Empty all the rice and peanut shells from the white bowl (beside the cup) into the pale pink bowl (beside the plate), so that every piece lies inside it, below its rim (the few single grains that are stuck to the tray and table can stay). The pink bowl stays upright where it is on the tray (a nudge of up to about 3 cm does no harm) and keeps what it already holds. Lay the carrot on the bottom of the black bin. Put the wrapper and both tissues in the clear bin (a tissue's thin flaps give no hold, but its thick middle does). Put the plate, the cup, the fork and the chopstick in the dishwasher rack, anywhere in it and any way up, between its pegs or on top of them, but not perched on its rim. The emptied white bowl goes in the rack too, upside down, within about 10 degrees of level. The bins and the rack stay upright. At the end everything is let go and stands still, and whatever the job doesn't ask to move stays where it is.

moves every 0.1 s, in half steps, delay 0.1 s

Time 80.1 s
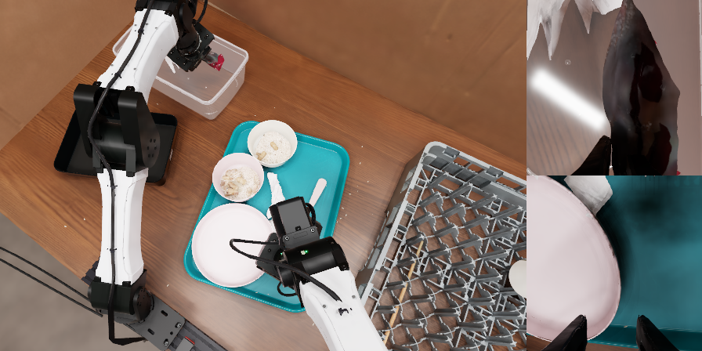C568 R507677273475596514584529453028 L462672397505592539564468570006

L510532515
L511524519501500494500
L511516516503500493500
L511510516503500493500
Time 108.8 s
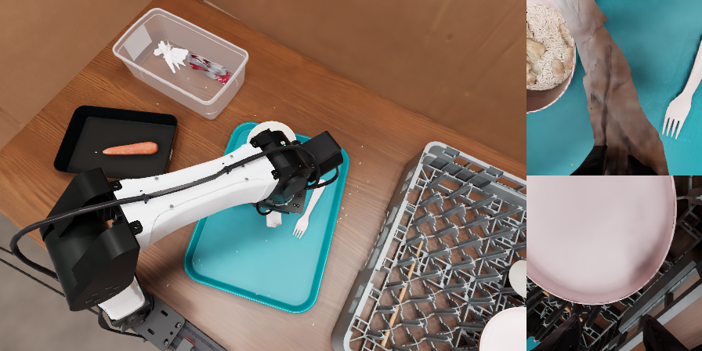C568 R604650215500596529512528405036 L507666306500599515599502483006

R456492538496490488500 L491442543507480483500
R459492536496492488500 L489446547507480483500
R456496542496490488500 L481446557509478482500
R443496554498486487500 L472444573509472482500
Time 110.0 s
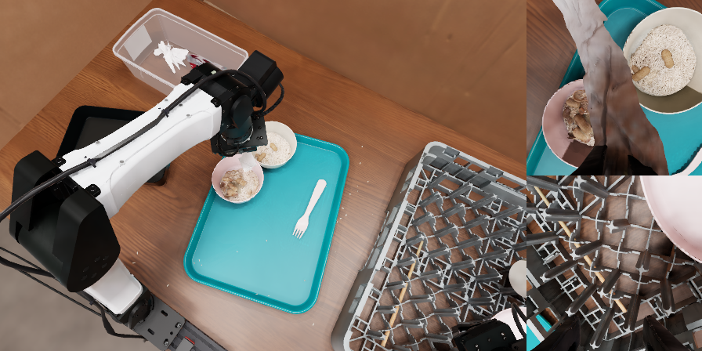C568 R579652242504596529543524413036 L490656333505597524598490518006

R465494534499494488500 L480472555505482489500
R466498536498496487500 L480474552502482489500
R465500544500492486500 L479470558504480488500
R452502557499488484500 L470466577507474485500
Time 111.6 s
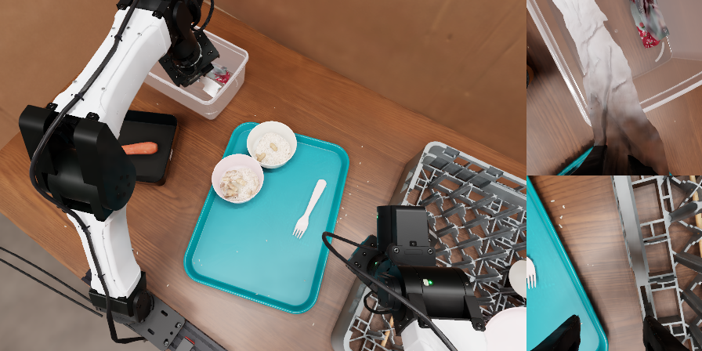C568 R548658272510596527575510435036 L467649372506594533579475557006

R467480562508490487500 L474488554505478489500
R467480562510490486500 L481498550505478489500
R462478568510486486500 L487504548504478488500
R448480580509482484500 L481510557505476487500
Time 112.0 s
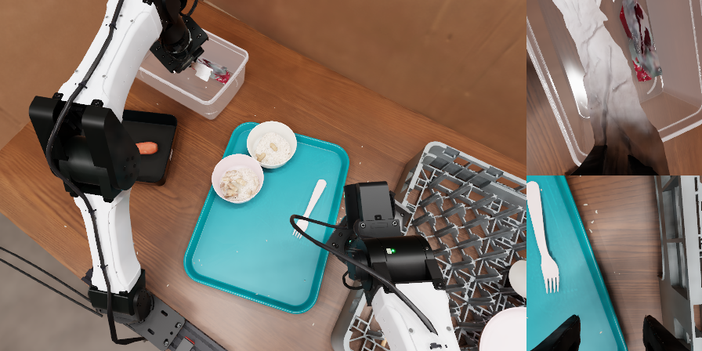C568 R541659281512595529581508442036 L462650381505593536571472564006

R462482561508486487500 L482510541502480489500
R465492556507484485500 L490526534499486491500
R462498561507482483500 L498540533495492493500
R457502564507480483500 L500548532494496495500
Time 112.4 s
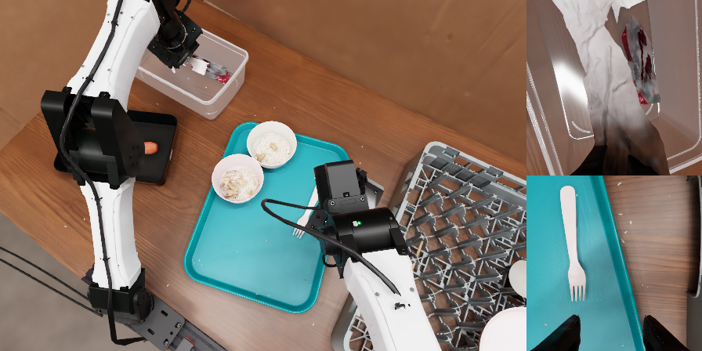C568 R534661290513595530586504449036 L459656387504594535565471570006

R461520556507486485500 L501564526492496496500
R473530548509492489500 L503568522493498497500
R479536544509496492500 L508564522495498496500
R484526530507498493500 L508546519
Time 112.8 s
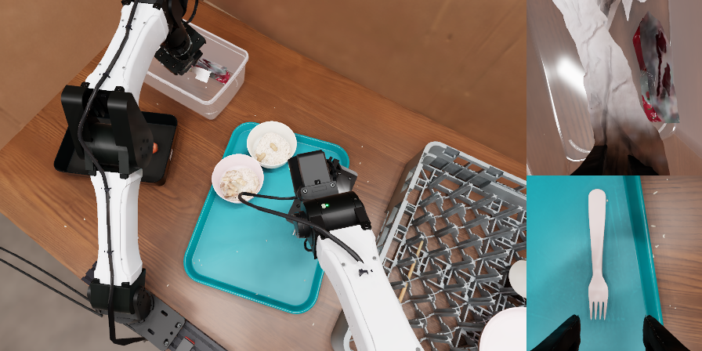C568 R529668297514594532589503454036 L458669389503596529565476572006

R486528519504500492500 L507538517498498497500
R489530515503500493500 L508530519
R491536511503500493500 L509528520502498496500
R493538505500500493500 L507524517
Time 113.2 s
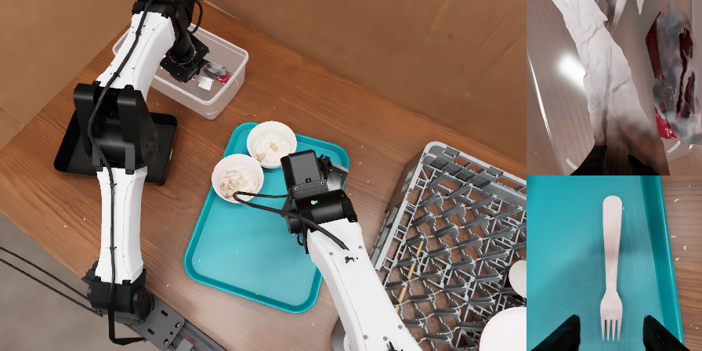C568 R527673300513593534589504455036 L458677390503596526565478573006

R496532501500502493500 L506522513499498496500
R496524501500502493500 L506516513
R494520502500502493500 L506514513
R494520502500502493500 L507510514501498497500
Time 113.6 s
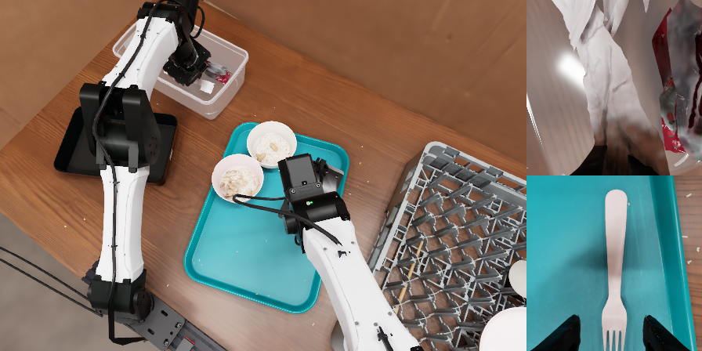C568 R526678301514593534590503456036 L458682390503597524565480573006

R495520503501502494500 L507508514
R495520503501502494500 L506510513
R497516499501502494500 L507506510
R499510498501502494500 L507500510
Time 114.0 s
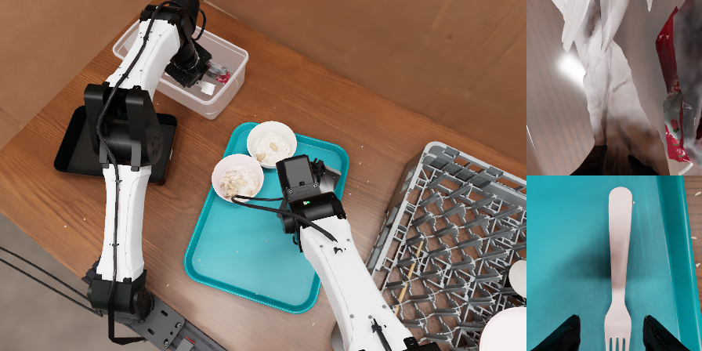C568 R526680301514593534590503456036 L458683391503597524565480573006

R498506497500502493500 L507498510
R497504499501502494500 L505496511
R497502499501502494500 L507494510
R497502499501502494500 L507494510
R497502499501502494500 L507496510
R497502499501502494500 L507494510
R497502499501502494500 L507494510
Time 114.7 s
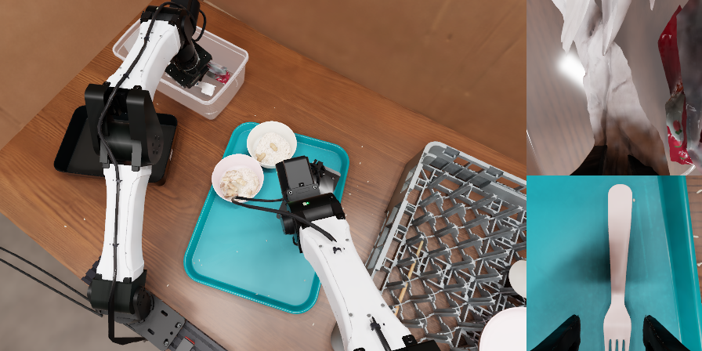C568 R526681301514593534590502456036 L458684391503597524565480573006

L507496510
L507496510
L507496510
L507496510
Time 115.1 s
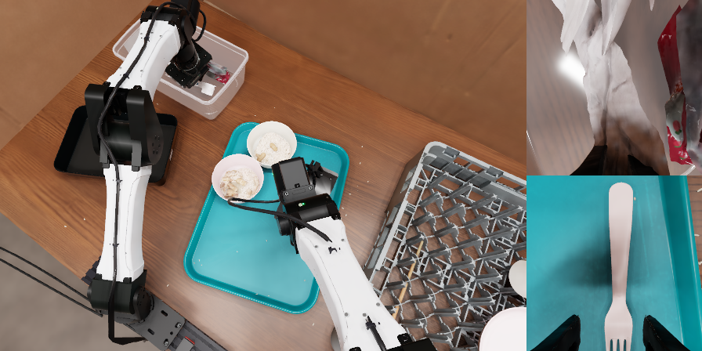C568 R525681301516593534589501455036 L458684391503597524565480573006

L507494510
L507494510
L506494508
L506494505
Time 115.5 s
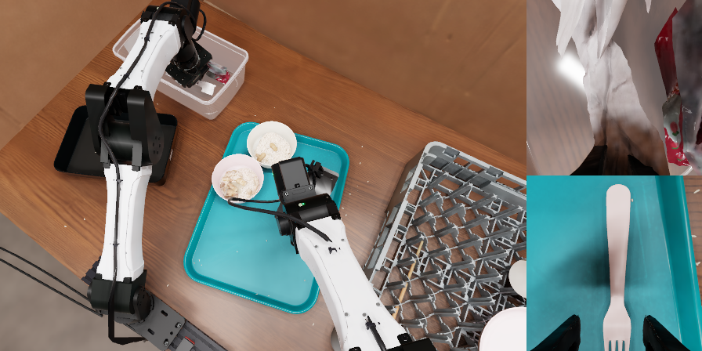C568 R526681301517593534589501455036 L458684392503597524565480573006

L505496504
L505496504
L505498504
L505496504
L505496504
L505496504
L507496503
L504496502
L504496502
R503514505 L504496502
R507528507 L506498501
R511538509 L504496502
R517542503 L504498502
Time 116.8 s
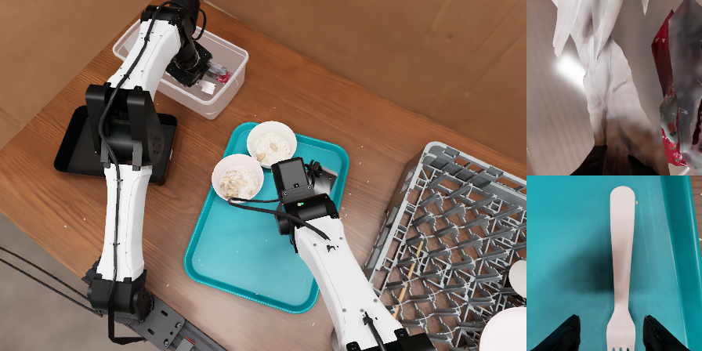C568 R525683303516592535589502455036 L459684392503597525565479573006

R519538499 L504498502
R516532499 L504498502
R517528500 L504496502
R518524502 L504498502
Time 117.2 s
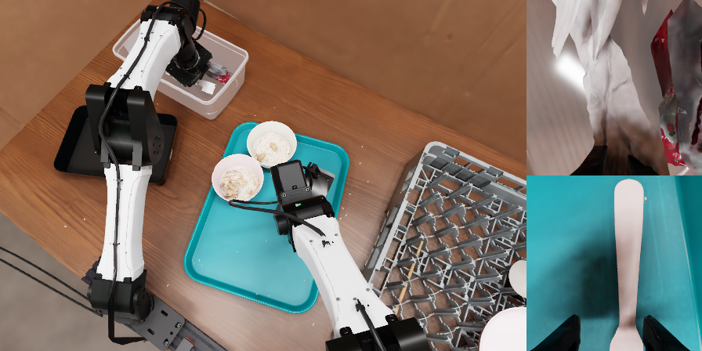C568 R525688304516592535589501455036 L459684392503597525565479573006

R520522501 L504498502
R520522501 L504498502
R520522501 L504498502
R519518499 L504498502
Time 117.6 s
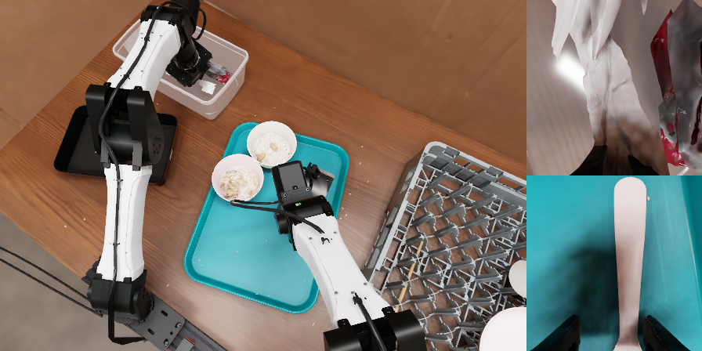C568 R526691304516592535589501455036 L459684392503597525565479573006

R517514496 L503498501
R517510496
R515510497
R517510496
R515510497
R515508497
R515508497
R515508497
R515508497
R515508497
R515508497
R515508497
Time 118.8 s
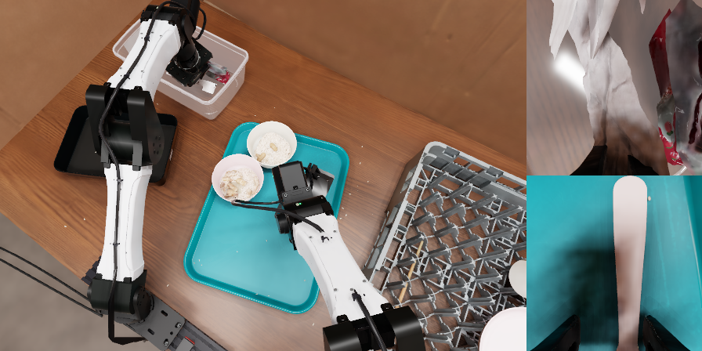C568 R526691305517592535589501455036 L459684393504597525564479574006

R514508495
R507506495
R501504497
hold
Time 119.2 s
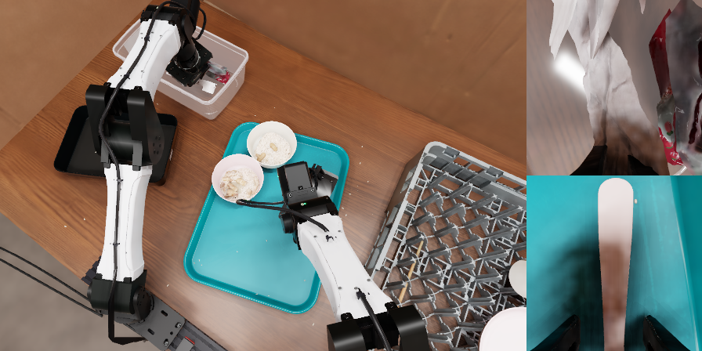C568 R528692304517592534589500455036 L459684393504597525564479574006

hold
R499502498498502501495 L500498500499500498520
R499502498498502501495 L500498500499500498520
R497500499500502500492 L500500500500500500511
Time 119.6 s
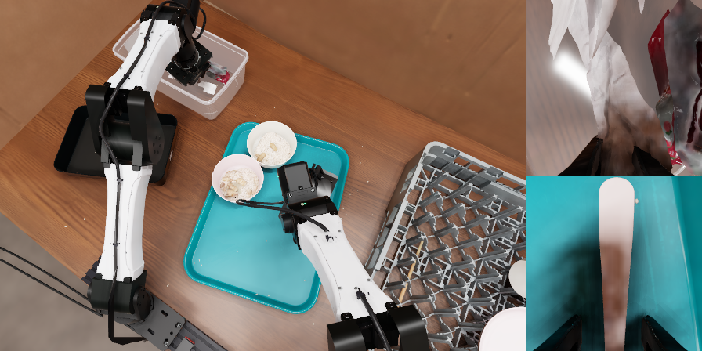C568 R528692304517592534589500455032 L459683393504597526564478573025

R499500498500502500492 L499506498
R499500498498502501492 L499508496
R499500498500502500492 L499508496
R499500498500502500492 L499508496
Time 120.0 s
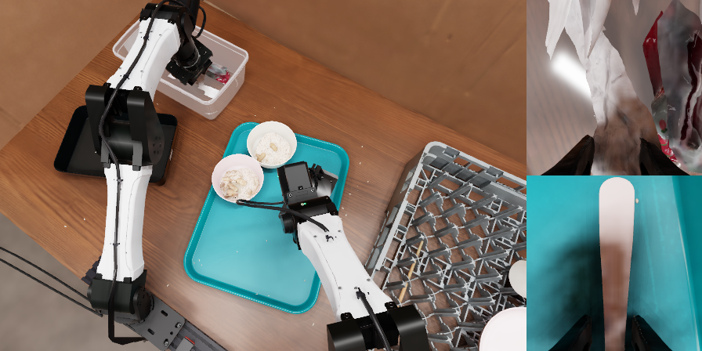C568 R528692304517592534589500455020 L459682393504597526564478573025

R499500498498502501492 L499508496
R499500498498502501493 L498508497
R499500498500502500495 L499508496
R497500499500502500495 L498508497
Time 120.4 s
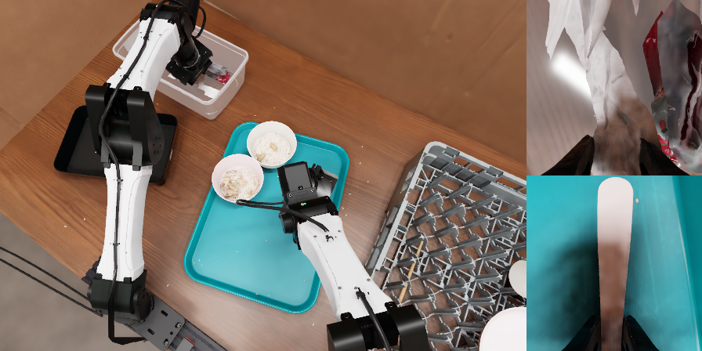C568 R528692304517592534589500455013 L459682393504597526564478573025

R499500498498502501495 L499508496
R499500498498502501506 L499508496
R497476507 L501468504504500499500
R496452512 L501426512513500498500
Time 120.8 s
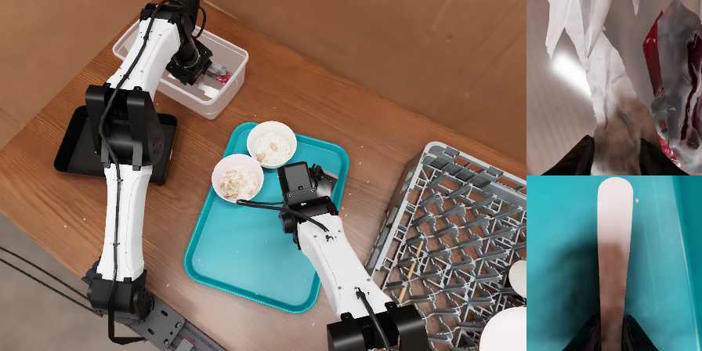C568 R528692304517593533589500455013 L459682393504597525564478573025

R495402521 L500386500516500499500
R492362527509502503500 L497358482513500498500
R491330533515500504500 L501330473520500498500
R491356533521502505500 L503352491527500496500
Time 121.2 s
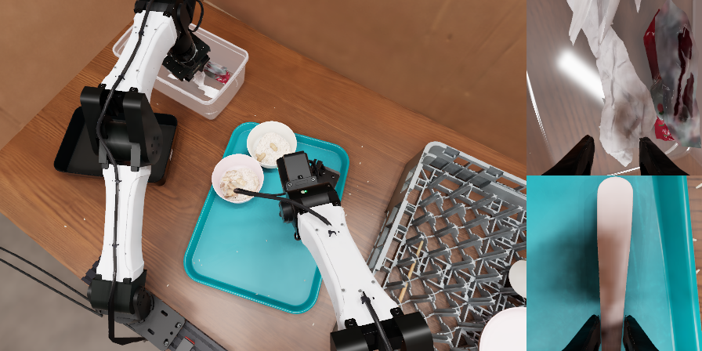C568 R529683301519595524589493455013 L459671391504596527564477573025

R491336536523502506500 L507362478525500497500
R503344515518502505500 L525416459516506509510
R512346506519502506500 L543454446511514519510
R514368503519502506500 L545470449509516523505
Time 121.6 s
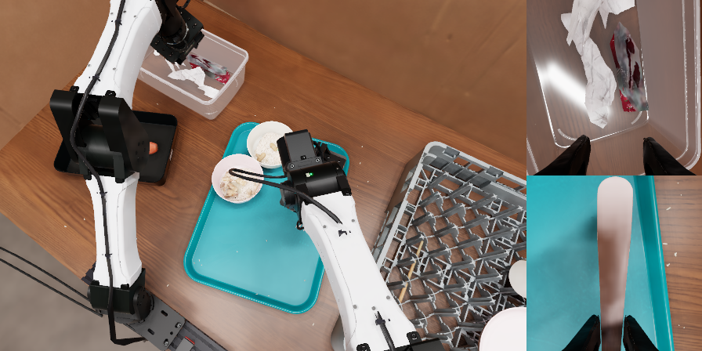C568 R529667302519595525589494455013 L461655388505592538565468569035

R531394486516500509500 L550476449511516526500
R542414469510500510500 L544478450513516530500
R553430446502500510500 L541478447513518533500
R555446435498500508500 L540478448514518534500
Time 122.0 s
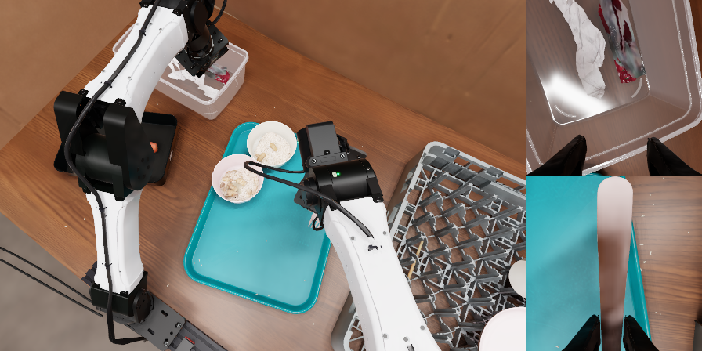C568 R536658298516595526588498453013 L473655380499591541575474561035

R553458432498498508500 L541478450516518533500
R550464431497496509500 L536478451516518533500
R537464448500496507500 L520476462514512527500
R535464449500496507500 L519476465514512527500
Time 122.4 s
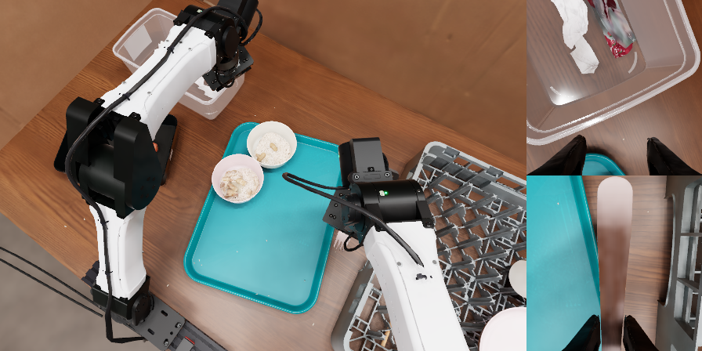C568 R546657288513597520587498452013 L484656373493589545584481551035

R538466442500496507500 L524478461515514529500
R548466433498498508500 L531480457514516531500
R540464448500498507500 L525476463514514527500
R537464448500496507500 L525476463515514526500
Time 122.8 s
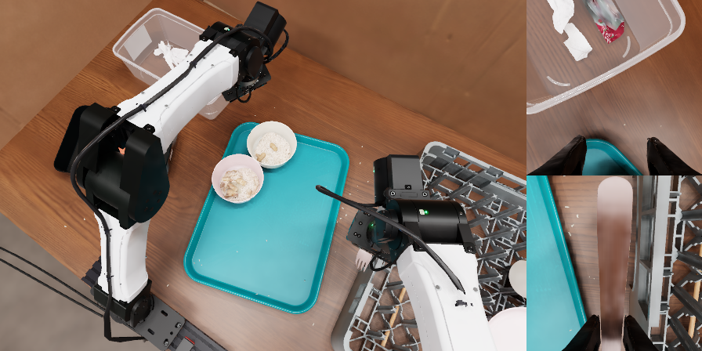C568 R555656279511598515587498450013 L492657367487586550590488543035

R539470444500496507500 L527474462517514527500
R548472433497496507500 L529476458516514530500
R536468451502496506500 L522474465514512524500
R534470450502494506500 L522478465514512527500
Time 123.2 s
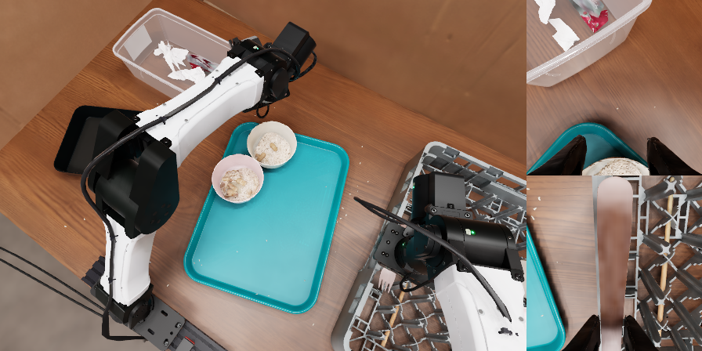C568 R563656269508599510586498450013 L500656361484582555594495535035

R537472445500494507500 L525482463515514529500
R547472434497496507500 L528486459514514531500
R535472449501496504500 L521490464512512528500
R533474453502494503500 L521498464511512529500
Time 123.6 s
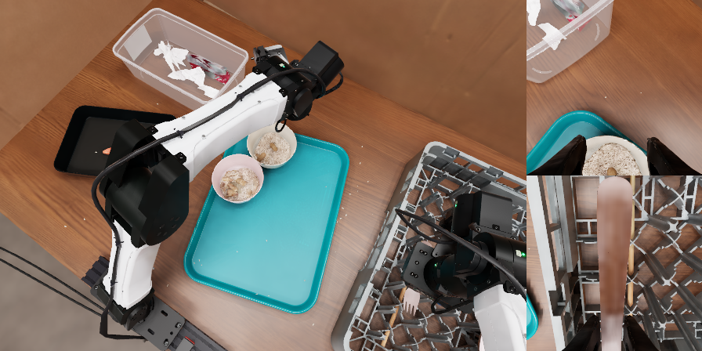C568 R571655260504600505586499449013 L508654356482577561596501527035

R536476446501494504500 L524504464511514534500
R548476435497496507500 L530512462511514536500
R534476450501494504500 L521514471510512532500
R524494461502492503500 L528524473509510528500
